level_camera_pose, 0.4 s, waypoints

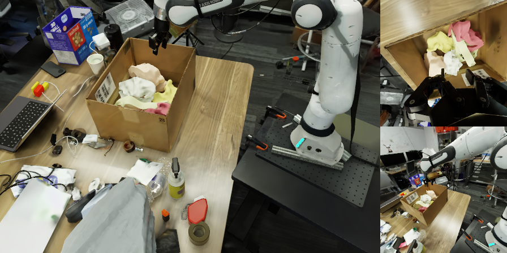R -128 759 1016, -20 98 5, -56 -7 -83, 55. Camera 1141, 0 78 62, 100 0 0
R468690504480598505444493417055

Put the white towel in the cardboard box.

R468690504482598505444494418055
